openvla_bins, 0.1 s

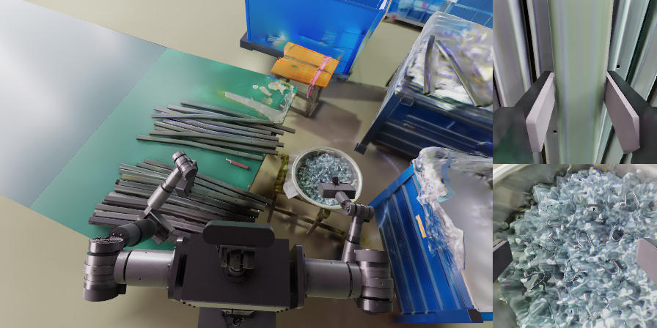R 426 90 1441, 1 -32 95, 100 4 1, 80. L -270 120 1371, -2 49 87, 25 -84 48, 28. Camera 1345, 3 -49 -87

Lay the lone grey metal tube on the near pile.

130 122 135 103 126 124 255 123 137 130 127 126 127 0
